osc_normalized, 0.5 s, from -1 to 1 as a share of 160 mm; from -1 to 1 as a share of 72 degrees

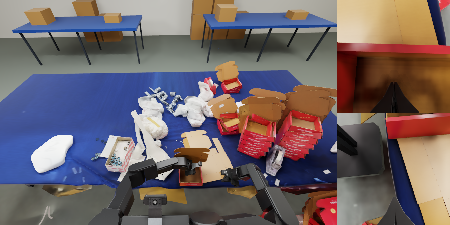R 310 -418 89, 2 54 -84, 100 -8 -2, 0. L 400 -239 31, 0 -54 -84, -100 -1 0, 1. Camera -82 -64 1146, 70 1 -71, -1 -100 -2

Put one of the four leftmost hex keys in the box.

[0.005, 0.004, -0.002, 0.000, -0.002, -0.002, 1.00, -0.001, 0.002, 0.002, 0.000, 0.000, 0.000, 1.00]
